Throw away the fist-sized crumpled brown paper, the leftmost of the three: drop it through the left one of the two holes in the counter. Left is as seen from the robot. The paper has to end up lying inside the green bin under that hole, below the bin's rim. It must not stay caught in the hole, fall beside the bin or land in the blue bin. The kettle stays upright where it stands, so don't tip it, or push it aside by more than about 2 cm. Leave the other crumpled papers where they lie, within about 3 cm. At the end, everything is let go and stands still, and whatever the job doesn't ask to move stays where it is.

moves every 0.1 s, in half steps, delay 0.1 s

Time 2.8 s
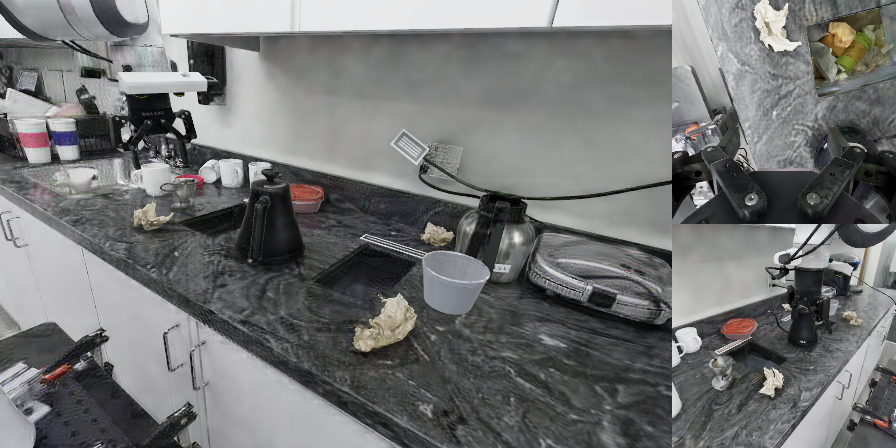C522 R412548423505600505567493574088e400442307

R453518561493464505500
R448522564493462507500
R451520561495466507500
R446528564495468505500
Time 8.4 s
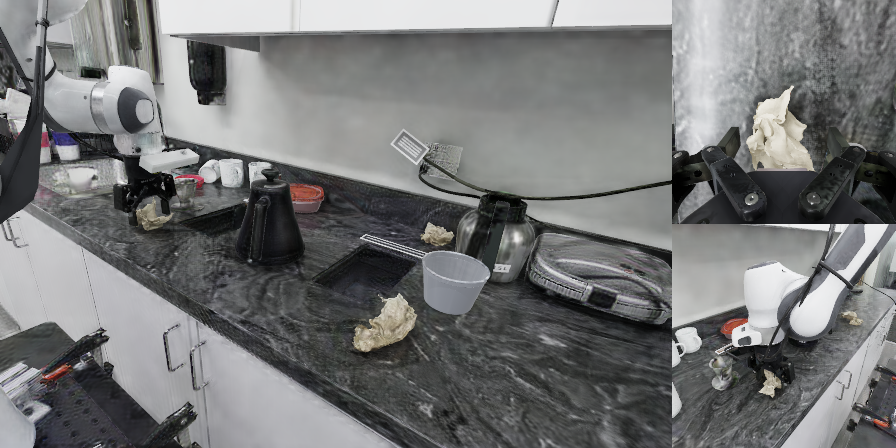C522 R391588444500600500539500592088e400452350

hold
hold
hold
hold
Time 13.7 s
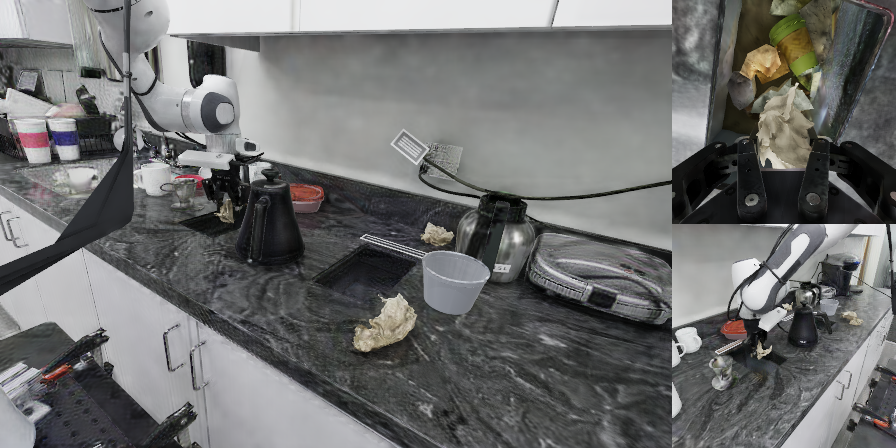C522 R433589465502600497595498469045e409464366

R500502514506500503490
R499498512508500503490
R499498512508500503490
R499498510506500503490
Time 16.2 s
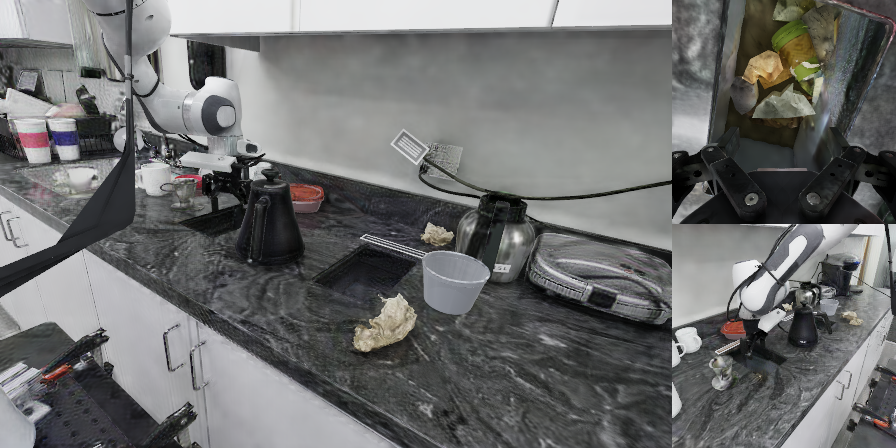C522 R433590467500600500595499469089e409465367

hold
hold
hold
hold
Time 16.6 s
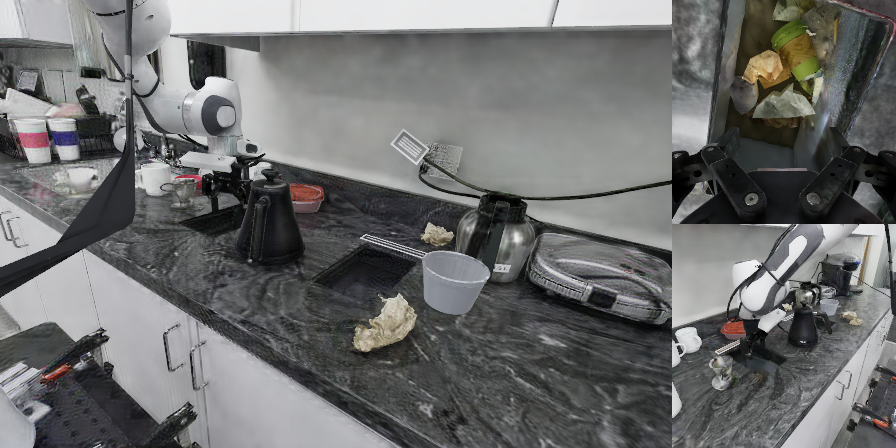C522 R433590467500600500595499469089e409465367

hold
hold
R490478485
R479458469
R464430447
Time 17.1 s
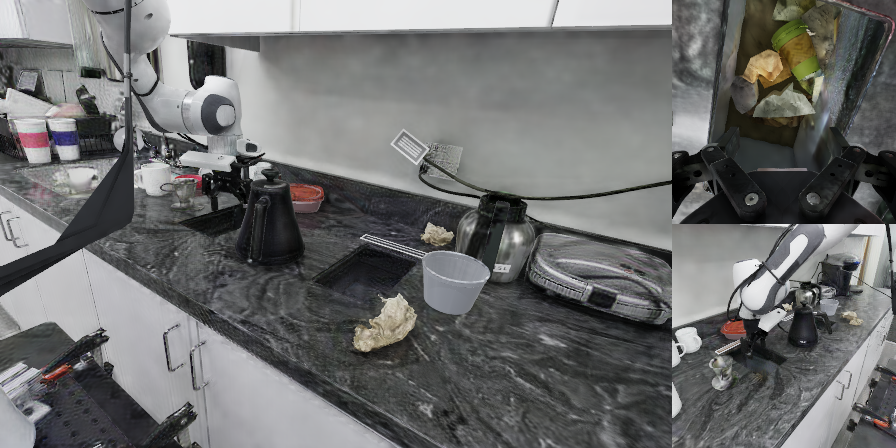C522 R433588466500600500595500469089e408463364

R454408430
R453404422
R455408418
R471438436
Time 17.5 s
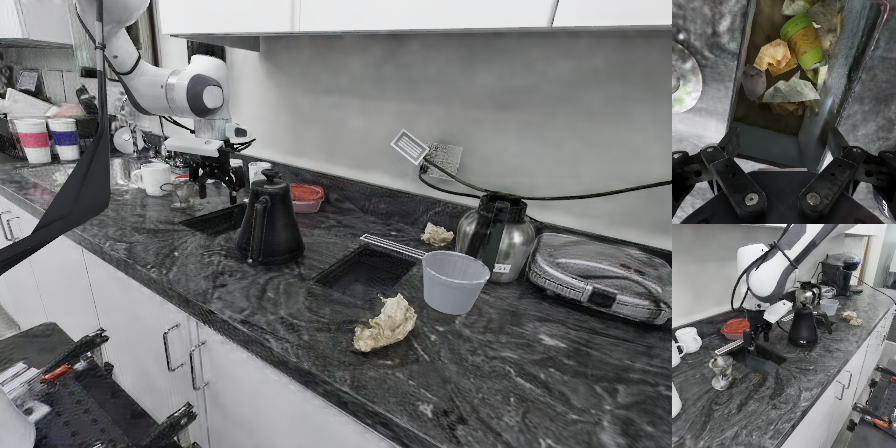C522 R427578460499600502595501470089e406456356

R487466456
R497488473
R502500484494502497500
R503504492494502497500
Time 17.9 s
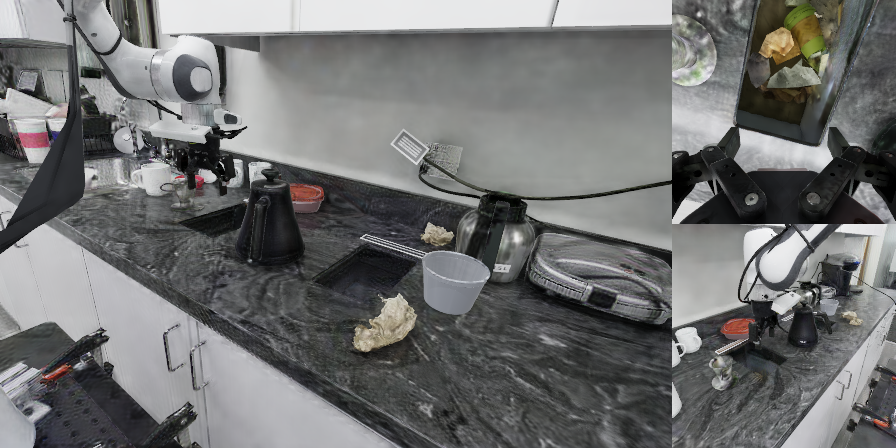C522 R424571454499600502595502470089e405451348

R505502495496502498500
R504500498
hold
hold
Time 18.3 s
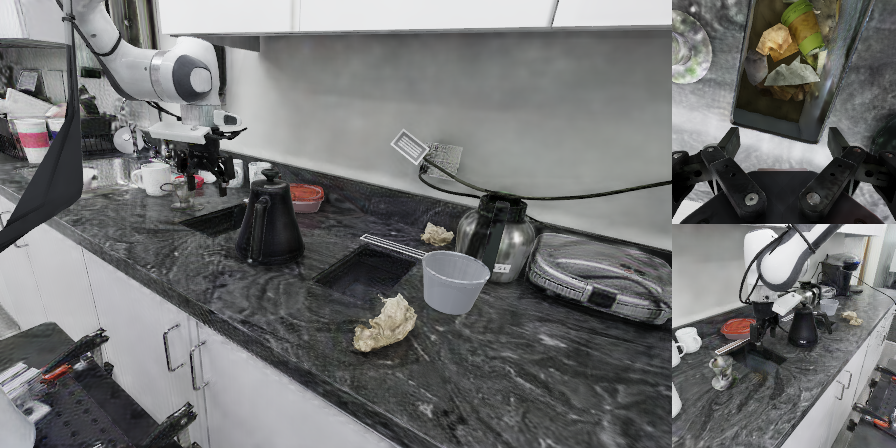C522 R424572453500600501595501469089e405451348

R502498504
R500498504
R499496506
R500498504
R500498504
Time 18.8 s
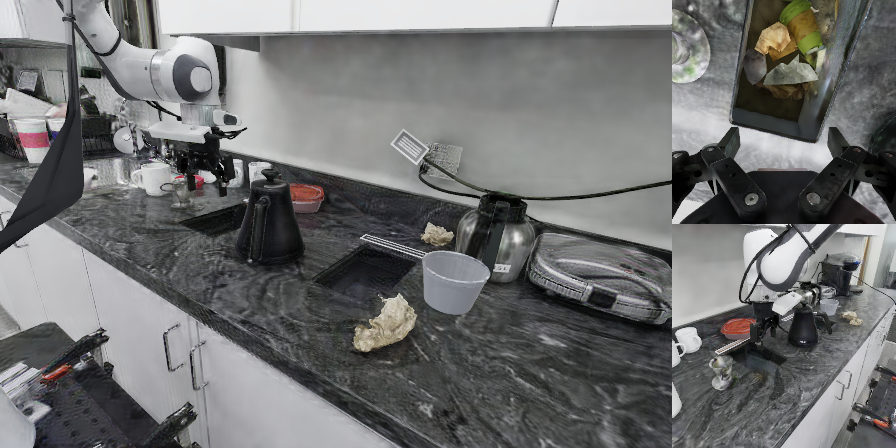C522 R424572453500600500595500469089e405451348

hold
hold
hold
hold
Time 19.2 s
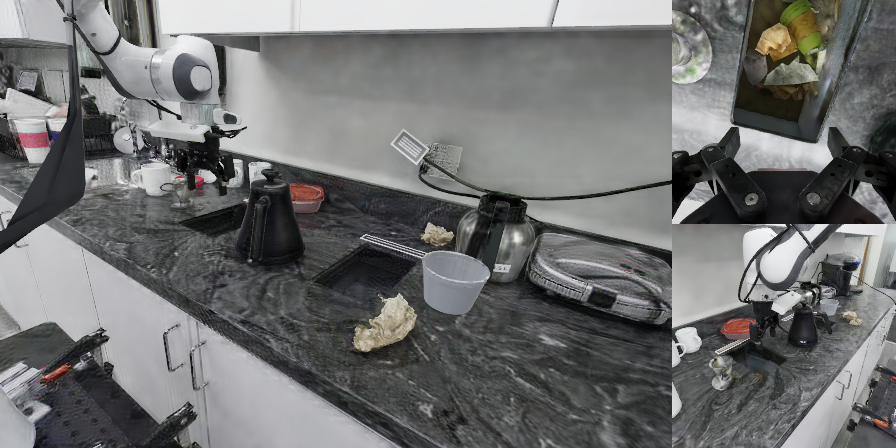C522 R424571453500600500595500469089e405451348

hold
hold
hold
hold
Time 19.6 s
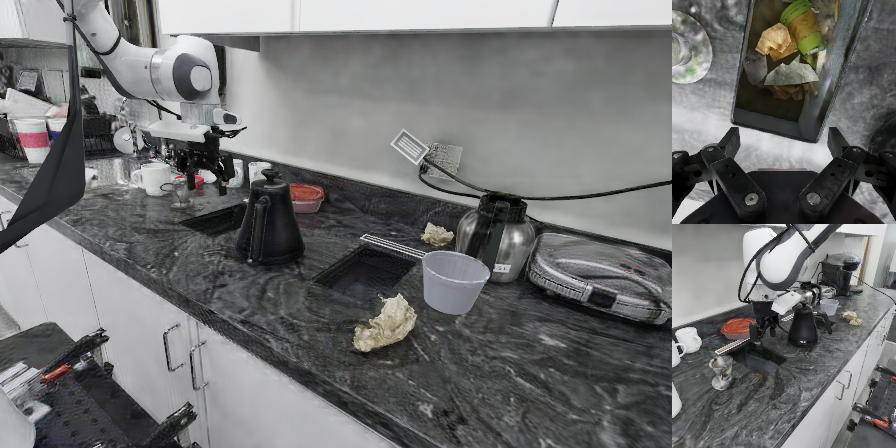C522 R424571453500600500595500469089e405451348

hold
hold
hold
hold
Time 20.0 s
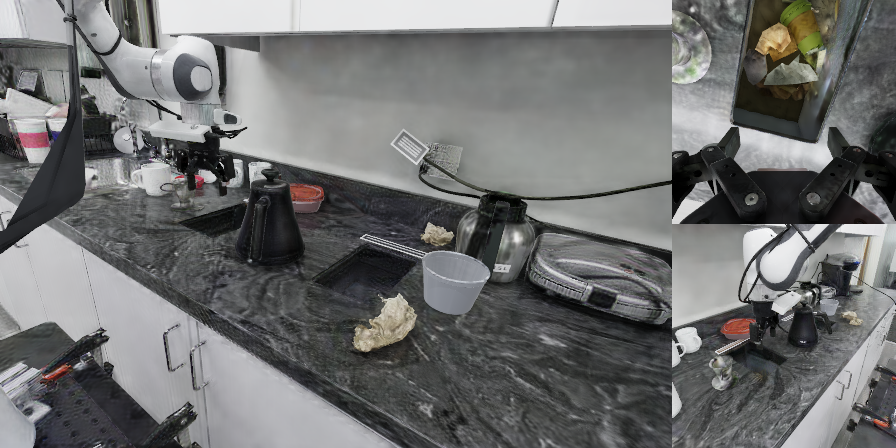C522 R424571453500600500595500469089e405451348

done
